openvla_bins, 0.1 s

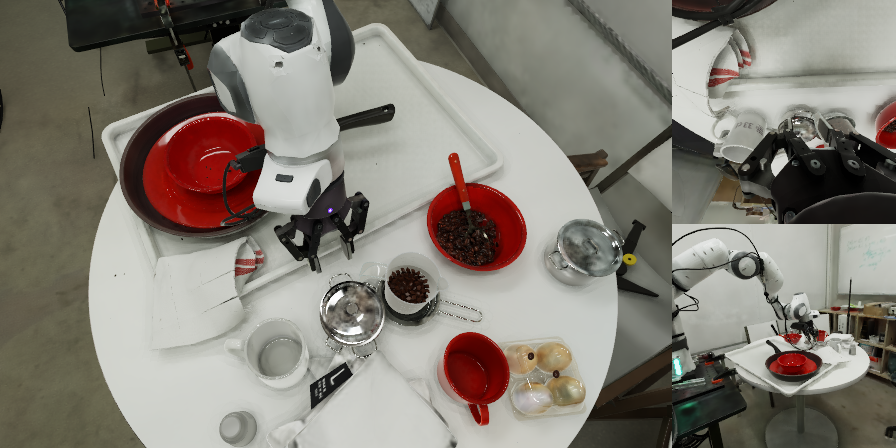R -7 52 646, 13 71 69, 90 -38 22, 48. Camera 688, 1 -46 -89

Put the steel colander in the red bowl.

129 132 134 128 125 122 128
